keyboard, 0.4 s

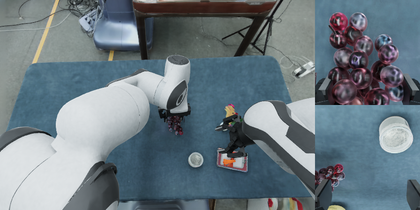R 221 655 150, -47 88 1, -4 -1 -100, 70. L 65 784 276, 1 96 -27, -99 -2 -11, 56. Camera 851, -1 91 40, 100 1 0

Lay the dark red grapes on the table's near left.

R> a55 r2 w19 q3 l4 L> a45 r8 s36 x17
